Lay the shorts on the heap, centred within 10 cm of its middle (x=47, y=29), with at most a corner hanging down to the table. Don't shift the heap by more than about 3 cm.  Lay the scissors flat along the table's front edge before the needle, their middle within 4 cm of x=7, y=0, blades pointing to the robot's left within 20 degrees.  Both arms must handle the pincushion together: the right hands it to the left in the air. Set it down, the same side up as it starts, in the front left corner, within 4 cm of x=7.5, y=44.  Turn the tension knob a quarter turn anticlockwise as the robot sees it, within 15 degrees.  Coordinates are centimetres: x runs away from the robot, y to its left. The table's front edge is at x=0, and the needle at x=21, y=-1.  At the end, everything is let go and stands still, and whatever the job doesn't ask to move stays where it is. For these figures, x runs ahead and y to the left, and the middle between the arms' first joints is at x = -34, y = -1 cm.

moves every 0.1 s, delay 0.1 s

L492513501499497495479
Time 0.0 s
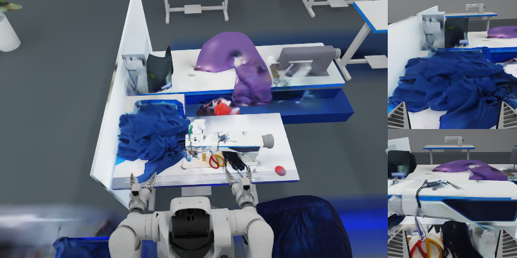C557 R556796379495537593600501505119e542744218 L425800373496539592600502503119e433744212

L485526501498494491478
L483529502497493490491
L482529502497492490479
L482530503497492490478e498517509
L483528503498493490491e492515509
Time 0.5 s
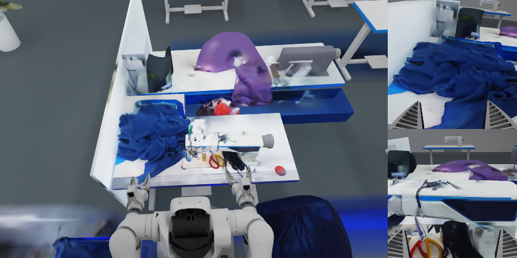C557 R556796379495537593600501505119e542744218 L417814372492544589598485516072e436750215

L484528503498493490479
L483530502497493490478
L483527502497493491491
L490516503499496494500e492508506
L492513503499496495478e488505505
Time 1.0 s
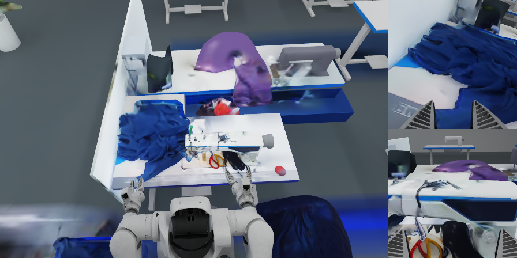C557 R556796379495537593600501505119e542744218 L409828373489549587591470528042e435758220

L491513502499497496478
L492513501499497496491
L494511501499497496500
L495509501499498496500
L496507501500498497500e491502503
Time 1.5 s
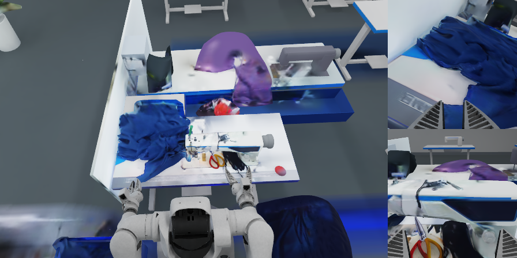C557 R556796379495537593600501505119e542744218 L405833373489551585588465533025e433760221

L498506501e490500502
L498505501500499499500
L498505500499499498500
L498505501499499497500
L497505501
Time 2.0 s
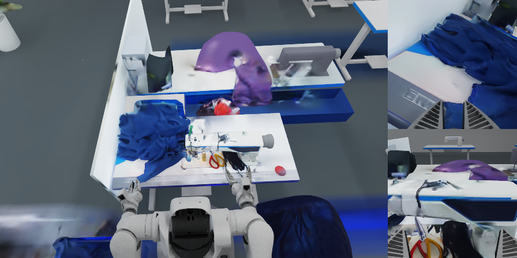C557 R556796379495537593600501505119e542744218 L404835373489552585586463534025e431761222

L498503501
hold
hold
hold
L503508507
L505515513
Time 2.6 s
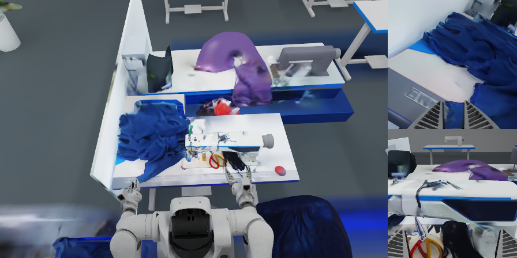C557 R556796379495537593600501505119e542744218 L404838374489552585586462535025e431762224

L504514514
L502511511
L501510508
L500509507
L500506505
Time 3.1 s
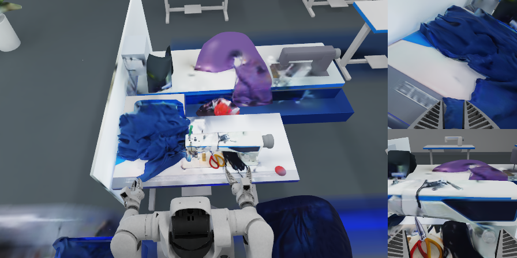C557 R556796379495537593600501505119e542744218 L406844379489552584585462535025e430768228

L501505504
L501505503
L500504503
L500504503
L501505503
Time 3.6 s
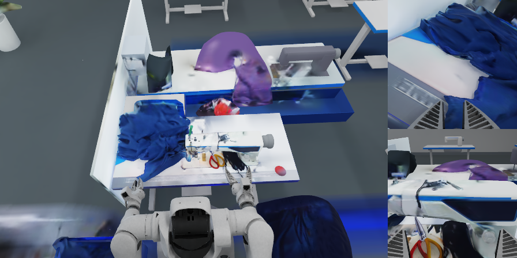C557 R556796379495537593600501505119e542744218 L406847380489552584585462535025e430769230

L501504503
L500501502500500501476e495500501
L500499501501500501475e495499500
L501499500501500500492
L501501499500500499493
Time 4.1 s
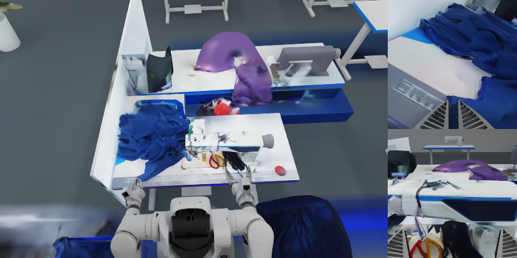C557 R556796379495537593600501505119e542744218 L405848380488552585586462535009e429770230

L502500500500500499493
hold
hold
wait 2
L497498496502500493493
L494496492505500486493
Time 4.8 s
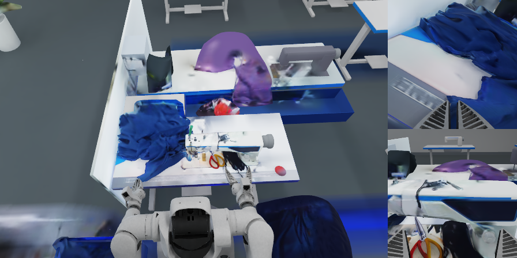C557 R556796379495537593600501505119e542744218 L406847381491550586584457534009e428769230

L490499485505500484493
L490500482505499484493
L489503481505499484493
L489505481505499484493
L489506482505499484493
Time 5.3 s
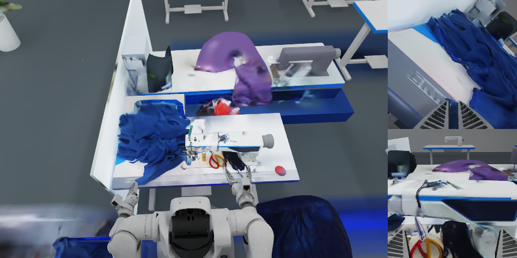C557 R556796379495537593600501505119e542744218 L401845372505539592564428527009e425766227

L489505483505500484493
L488504484506500484493
L489504484506499483493
L489505484506499483493
L489504485506499484493
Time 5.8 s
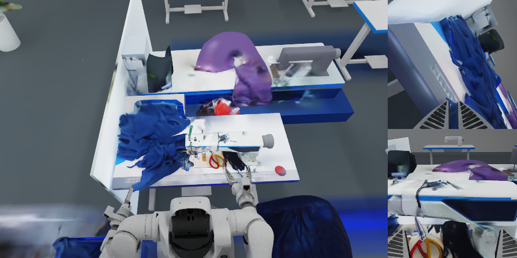C557 R556796379495537593600501505119e542744218 L396846363513523596539410517009e420767230

L489505487505499486493
L491506489504500488493
L493505492503500490493
L495503496502500494493
L496504498503500492493
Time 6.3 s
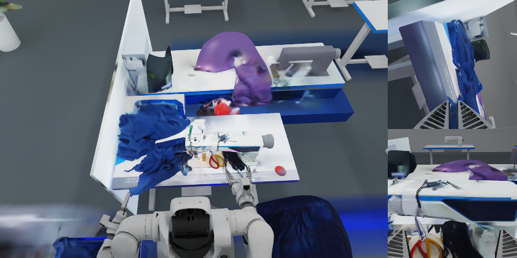C557 R556796379495537593600501505119e542744218 L393848358516513598522403510009e413770236

L497505499504500490493
L498506500504500490493
L498505501504499490493
L498506501504500489493
L499506501504500489493
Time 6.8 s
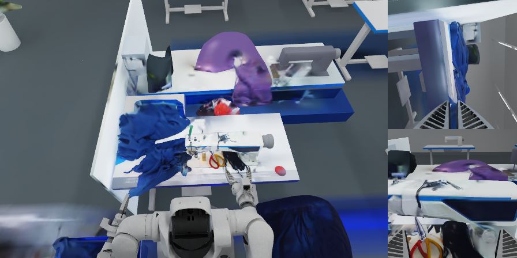C557 R556796379495537593600501505119e542744218 L393850356517503599505400502009e409773243

L498505502502500493493
L500504502
L502502501
L503502500
L503502500
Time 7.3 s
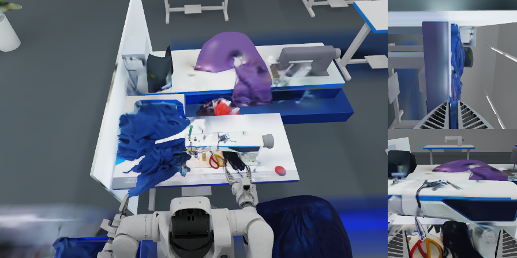C557 R556796379495537593600501505119e542744218 L392850357516499599499400499009e406775249

L502502500
L501502500
hold
hold
hold
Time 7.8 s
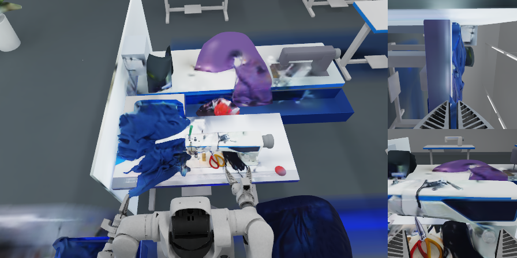C557 R556796379495537593600501505119e542744218 L392851357517500599499400500009e406775249

hold
L500500500500500500525
L500500500500500500525
L500500500500500500519
L500500500500500500505
hold
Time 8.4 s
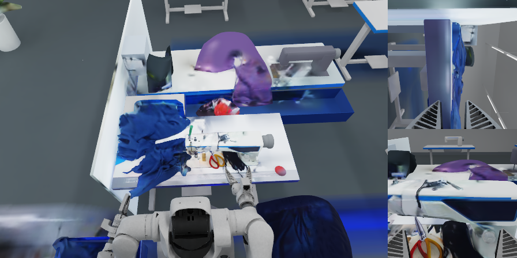C557 R556796379495537593600501505119e542744218 L392851357517500599499400500031e406775249

hold
hold
L508500506500496500500
L516500512500491500500
L509497507501492500500
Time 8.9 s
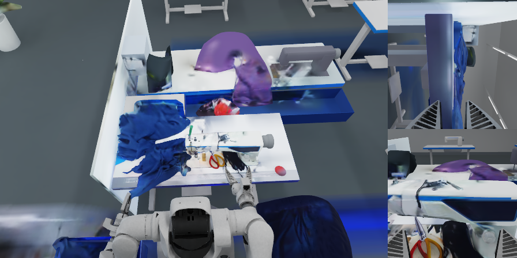C557 R556796379495537593600501505119e542744218 L397852360512500599499400500032e412777246

L507497505501493500500
L507498508501492501500
L509498507501492500500
L504498504501495500500
L502498503500496500500
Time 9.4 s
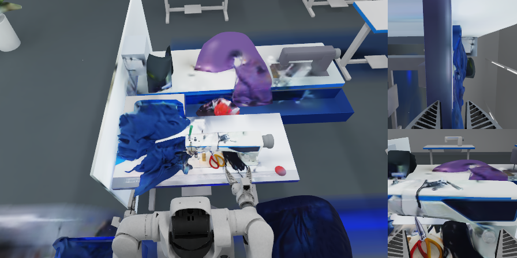C557 R556796379495537593600501505119e542744218 L401852363503500600500400500032e423778242

L502498504500496500500
L503498503501496499500
L503499503501496500500
L502498504500496500500
L502498504500497500500
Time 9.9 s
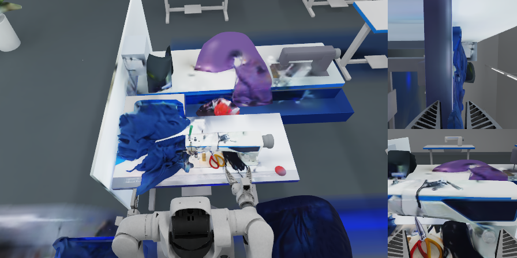C557 R556796379495537593600501505119e542744218 L403852366498500600500400500032e428779242

L502498503500497500500e504499498
L501499502500497500500
L497499499500498500469
L496499499501498500469
L497498499501499500483
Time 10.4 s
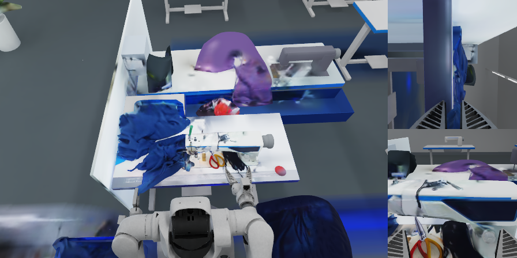C557 R556796379495537593600501505119e542744218 L405852366495500600500400500015e430779241

L497498500500499500483
L497499500500499500490
L498499499500499500490
L498499499500500500490
L498499499
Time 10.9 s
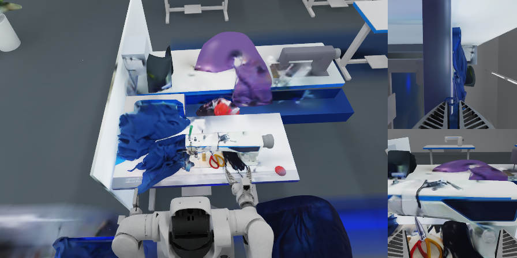C557 R556796379495537593600501505119e542744218 L404851366495500600500400500012e431779241

hold
hold
hold
L495487506498500507490
L491474511495500515490
L494480506496500511490
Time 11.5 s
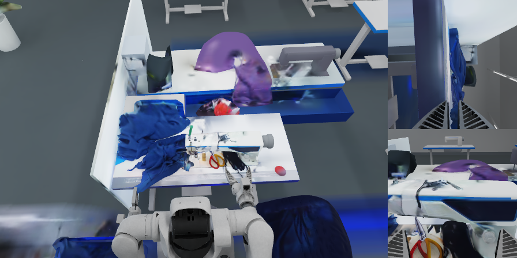C557 R556796379495537593600501505119e542744218 L402846369494503600509400503012e431777238

L494480505496501511490
L491475509494501516490e497483481
Re506500499 L492479507496500513490e493485485
Re507499498 L493479506496501512490
L491473510495501514490
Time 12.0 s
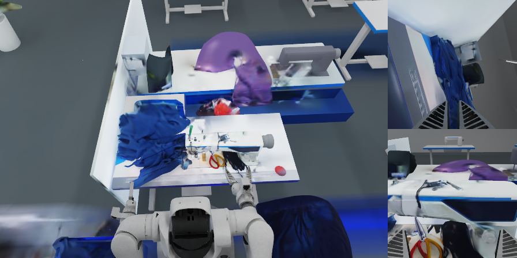C557 R556796379495537593600501505119e543744217 L398834374494511599531406512012e432770230

L493474510496502513490
L493474510496502512490
L493471512496502513490
L495473511497502511490e487490494
L496474512497503510490e483491496
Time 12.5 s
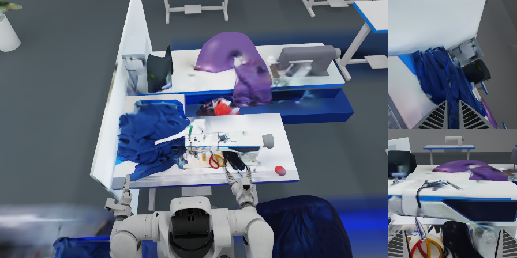C557 R556796379495537593600501505119e544744217 L394821379494517598549415518012e428765226

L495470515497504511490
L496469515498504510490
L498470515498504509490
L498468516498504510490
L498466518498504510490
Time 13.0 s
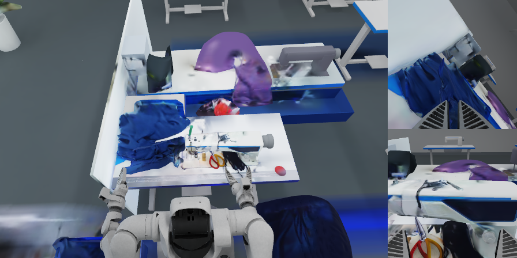C557 R556796379495537593600501505119e544744217 L391806386497522597564426519012e420762226

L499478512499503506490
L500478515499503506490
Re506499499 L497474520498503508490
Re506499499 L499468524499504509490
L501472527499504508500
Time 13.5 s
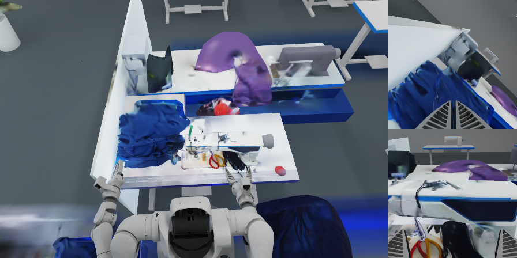C557 R556796379495537593600501505119e545744217 L389794395498526597574435519000e410761230

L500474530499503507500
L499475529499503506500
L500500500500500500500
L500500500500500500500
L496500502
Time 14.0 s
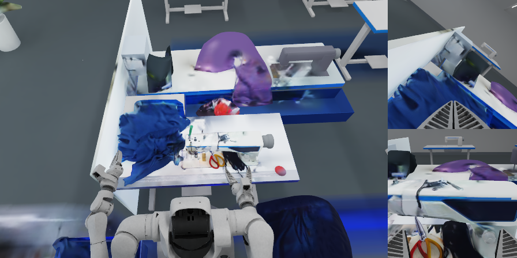C557 R556796379495537593600501505119e545744217 L389790400499528596577438519000e404763235

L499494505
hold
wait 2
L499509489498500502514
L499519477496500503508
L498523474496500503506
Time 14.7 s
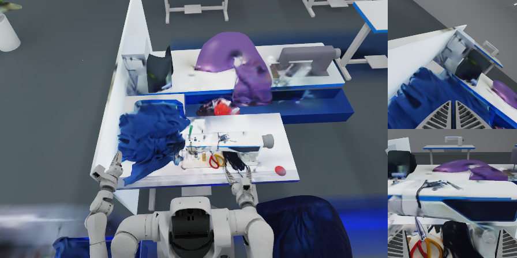C557 R556796379495537593600501505119e546744217 L389792397499531595579441519008e405760232

L496523474496499504506
L496524472495499504507
L499522474495500503505
L497524476496500503509
L495528477496500504508
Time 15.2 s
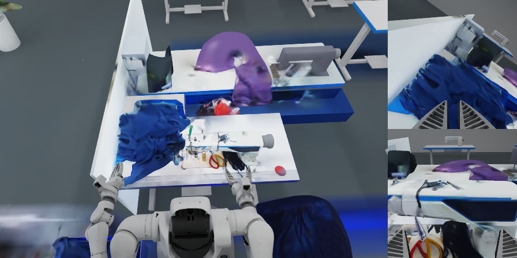C557 R556796379495537593600501505119e546744217 L389803385497537593582447523018e410754224

L495526480495499503505
L494528482495499503500
L493532483495500504500
L493529485496500504500
L493529488496500504505
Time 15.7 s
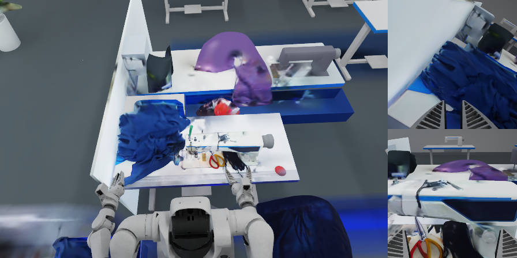C557 R556796379495537593600501505119e546744217 L386817377495544590584454527021e411752222

L492532490496500503505
L492530491496500503500
L494517495498500503500
L496513497498500502500
L496515497
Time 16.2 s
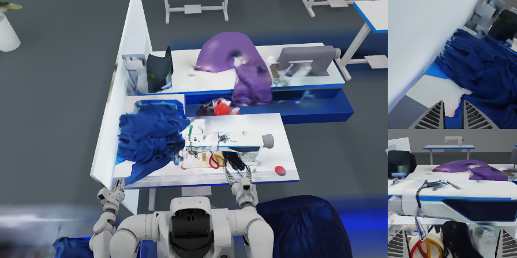C557 R556796379495537593600501505119e546744217 L384827373493548587586458530023e411753222

L496515497498500502500
L497512498
L497510498499500502500
L497508498
L498506499
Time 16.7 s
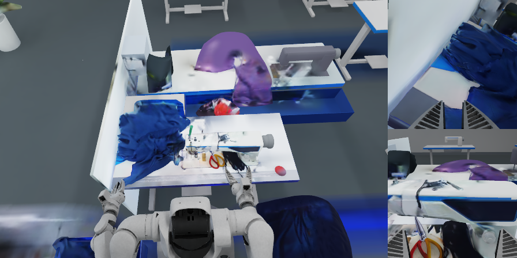C557 R556796379495537593600501505119e546744217 L383833372492551586586460531023e411754223

L499506499499500502500
L499506499
L498506499
L498505499
L499503500
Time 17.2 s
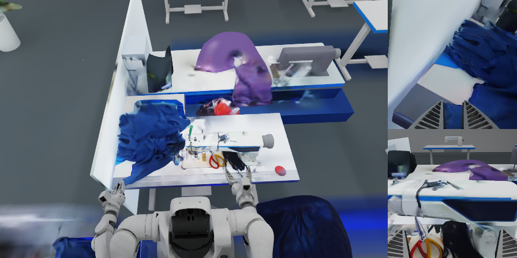C557 R556796379495537593600501505119e546744217 L382836371492551585587461532023e411755224

hold
hold
hold
L503509507
L505515512
L503513512
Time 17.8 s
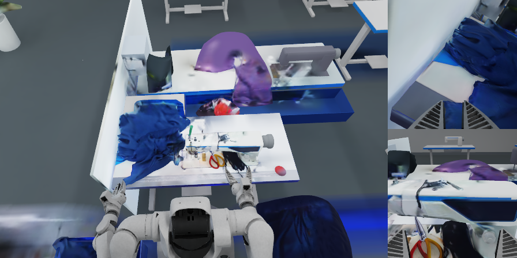C557 R556796379495537593600501505119e546744217 L383839373492551585587462531023e411757225

L501511510
L500511507
L499509506
L500506504
L500505503
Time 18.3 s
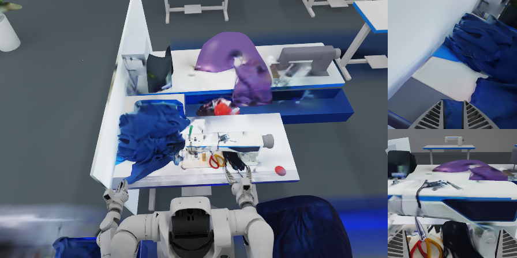C557 R556796379495537593600501505119e546744217 L384844376492551585587462532023e410761229

L499506502
L500506502
L500505502
L500505502
L500504502
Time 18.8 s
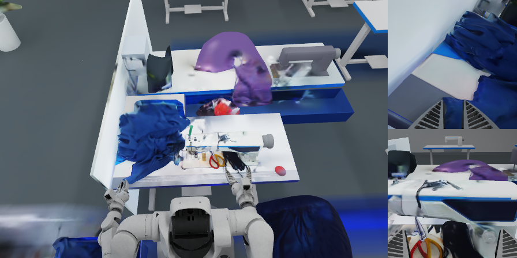C557 R556796379495537593600501505119e546744217 L384847377491551585587462532023e410763231

L500502501499500500477
L500500501499501500477
L500500501500501500494
hold
hold
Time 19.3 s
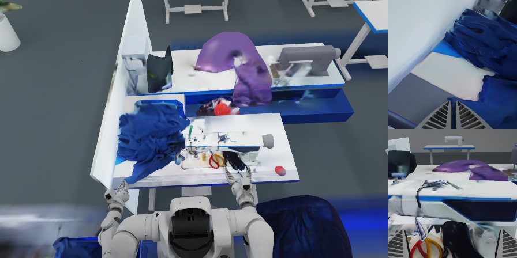C557 R556796379495537593600501505119e546744217 L384848378492552585587462531004e410763231

hold
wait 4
L500499500500500500524
L500499500500500500524
L500500500500500500517
hold
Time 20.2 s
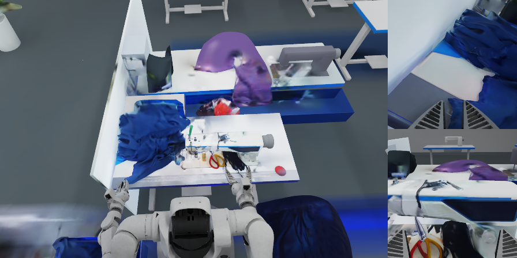C557 R556796379495537593600501505119e546744217 L384848378492552585587462531025e410763231

hold
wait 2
L503500500
L505501500
L506501499
L505502499
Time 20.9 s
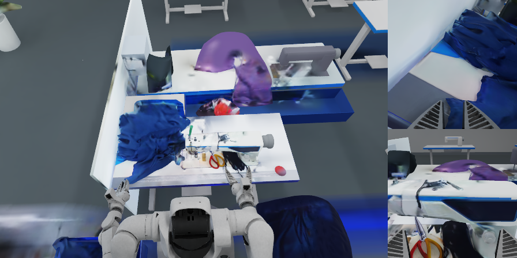C557 R556796379495537593600501505119e546744217 L385848378492551585587461531025e410763231

L506503499
L505503499
L503501499500499501475
L502501499500499501475
L501501499500500501493
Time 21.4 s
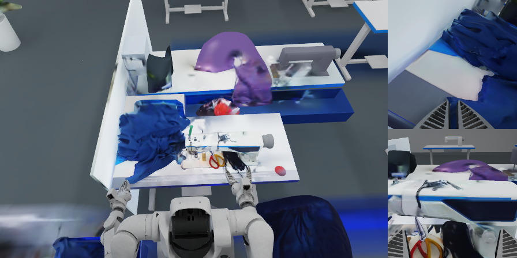C557 R556796379495537593600501505119e546744217 L387848378491551585587461532008e411764231

L500502499499501501493
L501502498499501501493
L501502498
hold
hold
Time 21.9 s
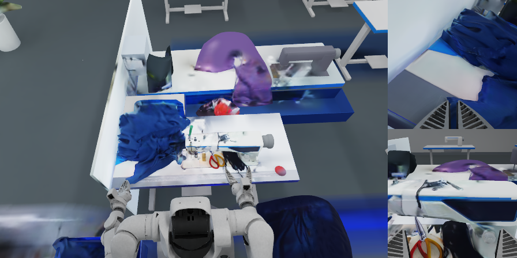C557 R556796379495537593600501505119e546744217 L387848378491551585587462532008e411763231

hold
hold
L498499496502500492493
L496497493505499485493
L491498487505498483493
L490498485505498483493
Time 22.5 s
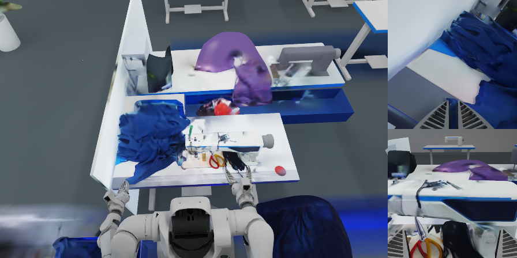C557 R556796379495537593600501505119e546744217 L386846375499547588580447529008e411763230

L490500484505499483493
L491502484505499483493
L490502485506498483493
L489500486506498482493
L489501486506498482493
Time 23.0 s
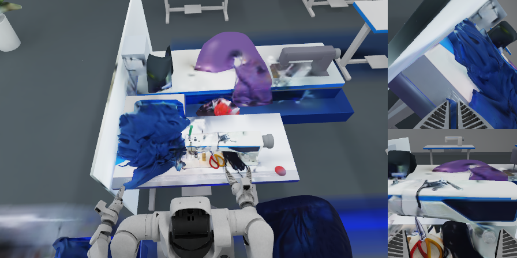C557 R556796379495537593600501505119e546744217 L382847366511534593556420522008e408762232

L489501487506499483493
L489500487506498483493
L488499488507498483493
L489501489506498485493
L491503492505498487493
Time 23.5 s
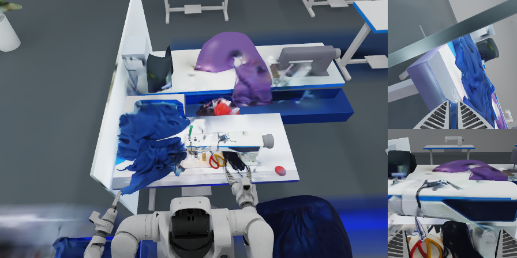C557 R556796379495537593600501505119e546744217 L379848358517519597531406513008e402765238

L493502494504499489493
L494500499503499494493
L495500501504499492493
L496502501505499489493
L495503502504499489493
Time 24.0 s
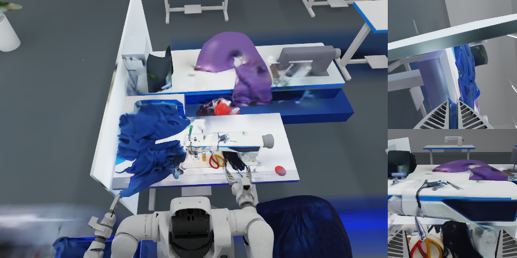C557 R556796379495537593600501505119e546744217 L378849356518510598517402507008e398768247

L496503503504499490493
L496503502505500490493
L496502503502498490493
L493499505501497495493
L496498503e493498509
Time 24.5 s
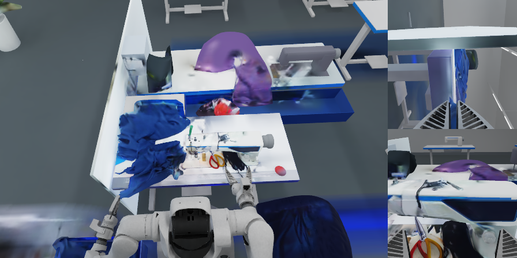C557 R556796379495537593600501505119e546744217 L377851356518503598501400503008e393771259

L497498502e493497508
L493498499
L495498500
L497499500
hold
